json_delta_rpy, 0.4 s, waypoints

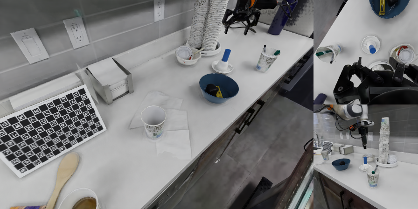R 630 -197 206, 1 -2 -100, 72 70 0, 87. Camera 267 607 556, 52 -44 -73, -64 -77 1

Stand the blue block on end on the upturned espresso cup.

{"arm": {"position": {"x": 5.8, "y": 2.3, "z": 0.4}, "rotation": {"roll": 0.8, "pitch": 0.9, "yaw": 1.5}, "grip": 1.00}}
